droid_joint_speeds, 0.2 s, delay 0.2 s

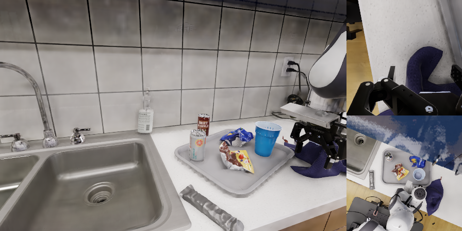R joints -30 14 6 -151 -7 164 73, 391 -167 182, 0 0 -100, 100 -6 0, 86. Camera 99 401 473, 90 -32 -31, -33 -94 2

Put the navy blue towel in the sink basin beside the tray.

[0.04, 0.12, -0.05, 0.02, -0.03, 0.09, 0.02, 0.00]
